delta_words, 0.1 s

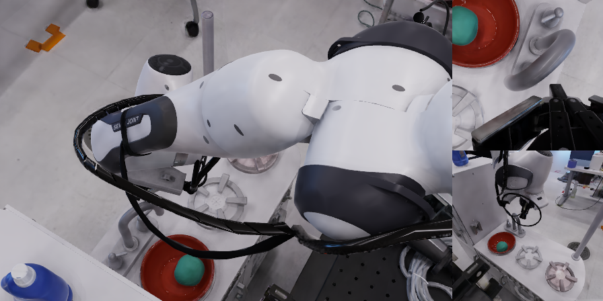R -180 942 455, -26 94 -21, -96 -23 14, 0. Camera 1088, 0 86 51, 100 0 0

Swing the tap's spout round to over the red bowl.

R right 15 up 3 near 13 tipnear 2 cw 9 tipright 2
